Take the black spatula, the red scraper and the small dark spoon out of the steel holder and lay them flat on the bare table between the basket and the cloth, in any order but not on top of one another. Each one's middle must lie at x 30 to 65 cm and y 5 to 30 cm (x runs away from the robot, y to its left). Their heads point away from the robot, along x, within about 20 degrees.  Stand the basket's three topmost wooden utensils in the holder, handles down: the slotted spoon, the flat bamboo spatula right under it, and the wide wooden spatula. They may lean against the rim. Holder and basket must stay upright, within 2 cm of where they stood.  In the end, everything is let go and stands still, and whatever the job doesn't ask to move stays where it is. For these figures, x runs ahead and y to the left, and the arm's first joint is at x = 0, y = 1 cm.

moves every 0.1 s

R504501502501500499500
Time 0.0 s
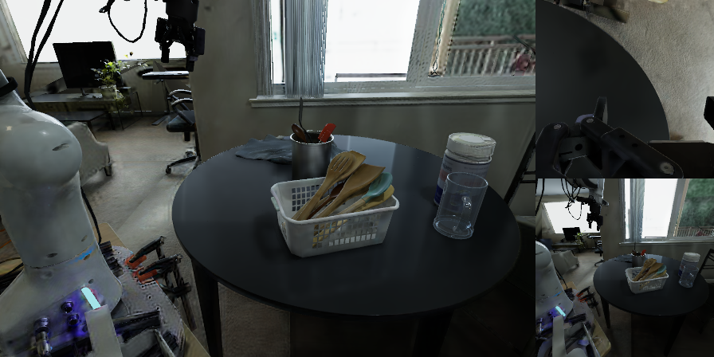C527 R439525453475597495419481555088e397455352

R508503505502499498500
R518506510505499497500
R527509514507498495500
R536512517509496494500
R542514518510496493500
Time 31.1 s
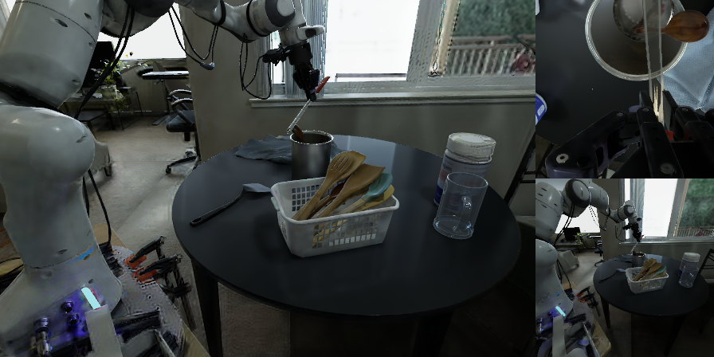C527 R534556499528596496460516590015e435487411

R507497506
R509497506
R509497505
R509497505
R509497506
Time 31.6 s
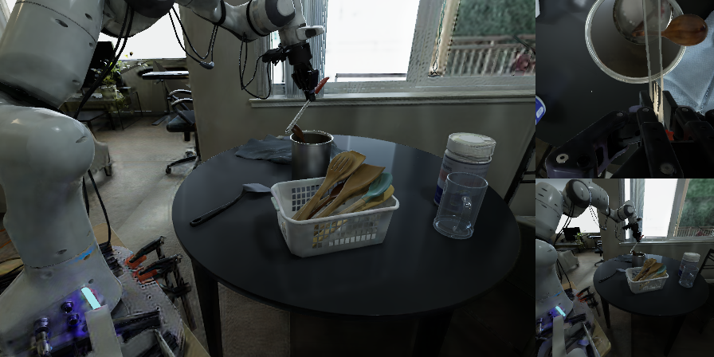C527 R534557498527596495460516590015e436487411

R510495507
R508493508
R505490508
R502490506
R500493504
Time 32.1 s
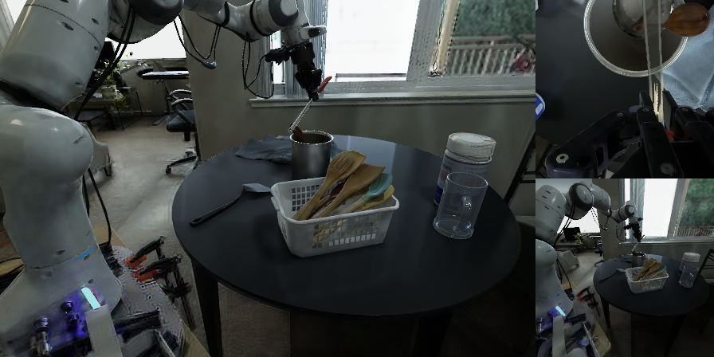C527 R536556500528596495460516590015e438490412

R499496501
hold
R499501499
R499502499
R499502499
R499501499
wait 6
R495502499500499502490
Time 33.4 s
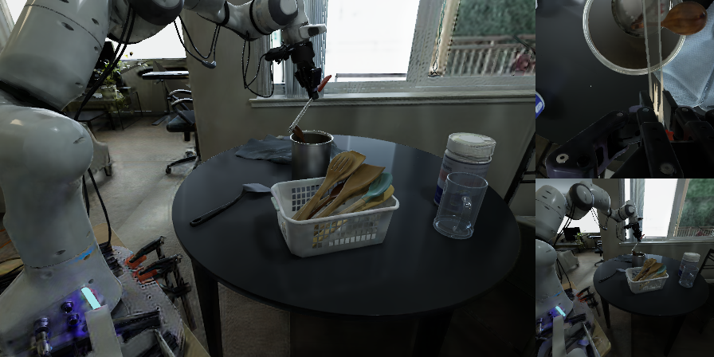C527 R536556500528596496460516590015e438490412

R491505500500499503490
R481510500499497507490
R473514500497495510490
R466518501497493512490
R463521501497492513490
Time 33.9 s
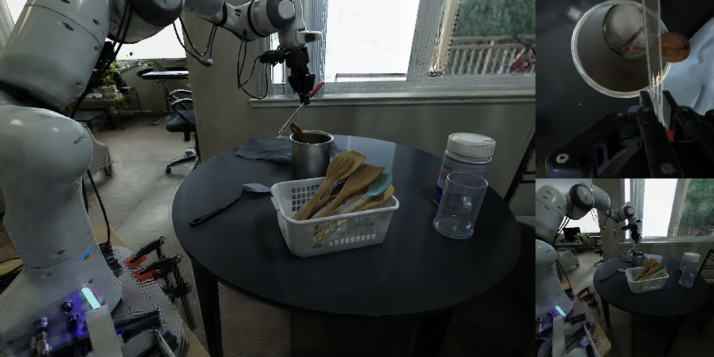C527 R528561501519598494454514588015e437490413

R462524501497493513490
R461525500496493513490
R462526501497493512490
R463527501497494511490
R465529501497494510490
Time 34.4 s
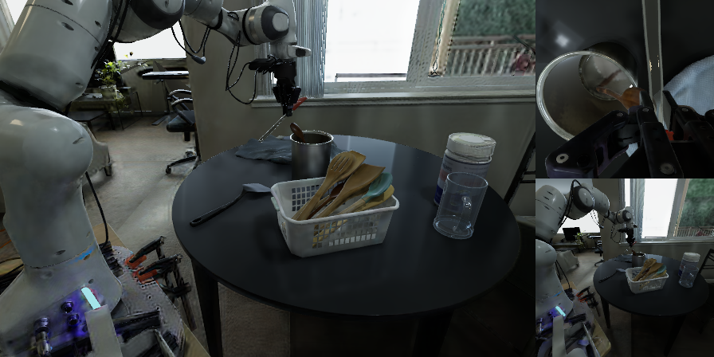C527 R513571502504600491445509583015e436490414

R465530501497495509490
R466531502498495508490
R466532502498495508490
R467532503498496507490
R468533504498496506490
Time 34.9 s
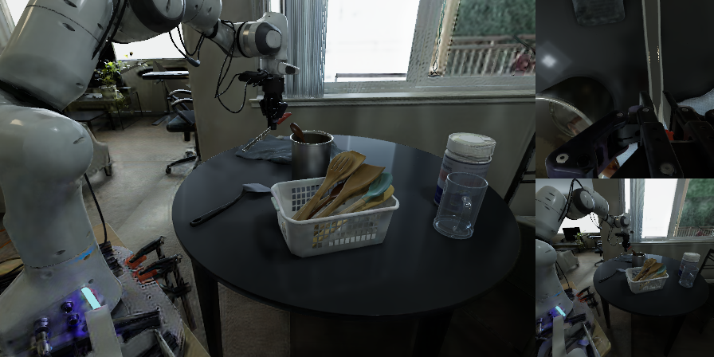C527 R499583503493599488439505579015e435491415

R469534505499496505490
R470536506499496505490
R471537506500497504490
R473537507500497504490
R474538507500498503490
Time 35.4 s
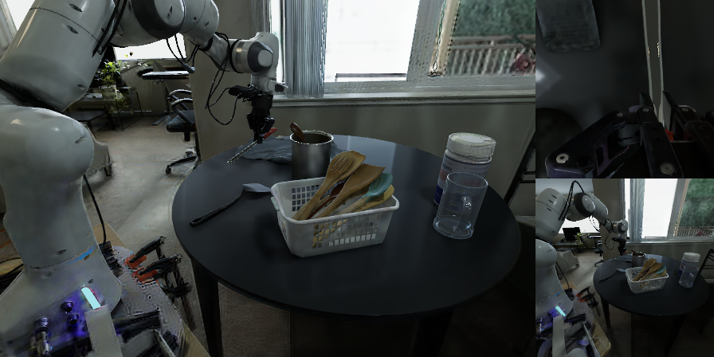C527 R486596504485598485436502577015e434494417

R475539507500498503490
R477540507
R479541506500498502490
R487530505
R491528505
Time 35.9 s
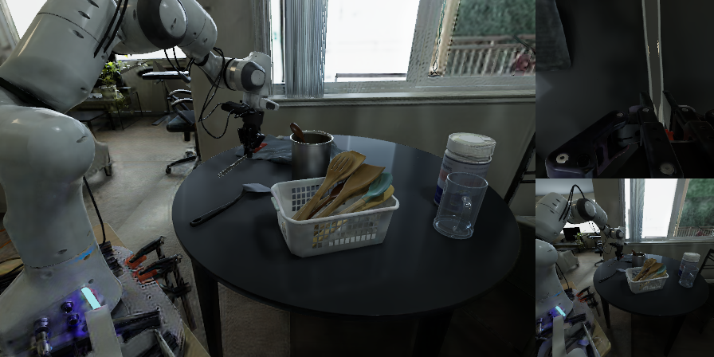C527 R477609505482597482434501575015e433498420

R495526505
R496523505
R497522505
R498521505
R499519504
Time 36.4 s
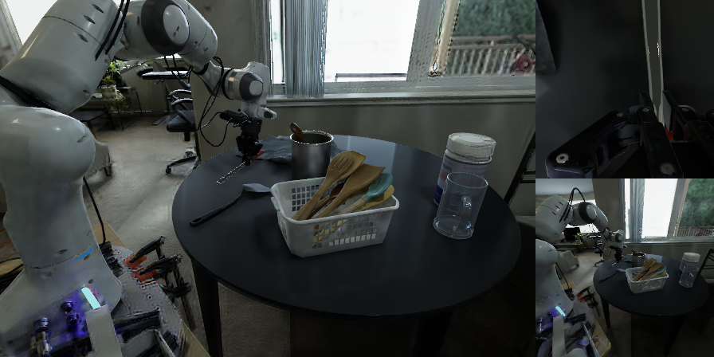C527 R475617506481597482433501575015e433501422

R500515504
R501514504
R501514504
R501515504
R501514504
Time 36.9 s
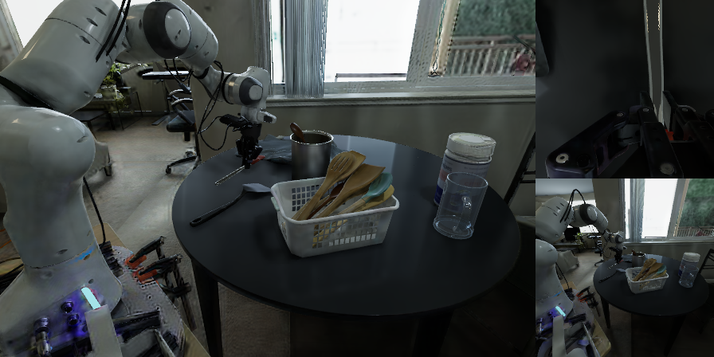C527 R474620506481597482433501575015e433503423

R501513504
R501512504
R502510504
R502508504
R502507504
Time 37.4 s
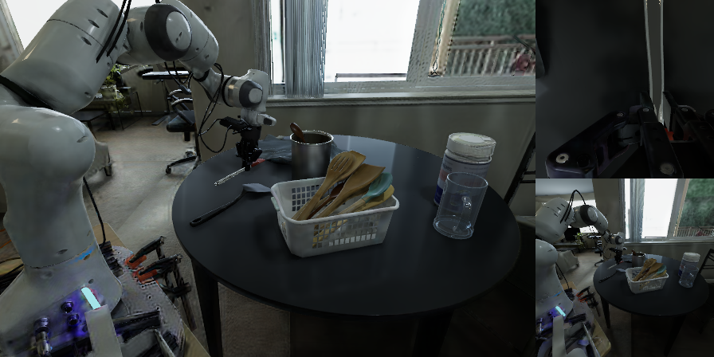C527 R474622506481597483434501575015e433504423

R502506504
R502506504
R502505504
R502503503501500500514
R501501502501500500511
R501500502501500500511
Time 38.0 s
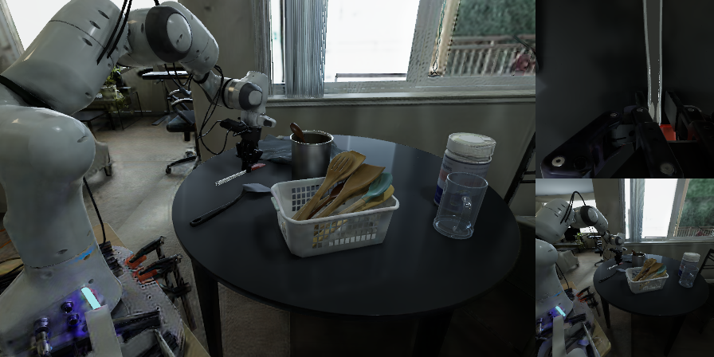C527 R474624507482597484434500575025e433504424

hold
hold
hold
hold
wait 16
R500493499
